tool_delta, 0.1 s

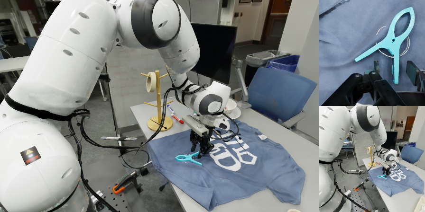R 143 602 582, -28 95 -15, -44 1 90, 47. Camera 637, -3 50 87, 100 5 0

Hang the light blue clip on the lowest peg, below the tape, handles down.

R488506511499499500499
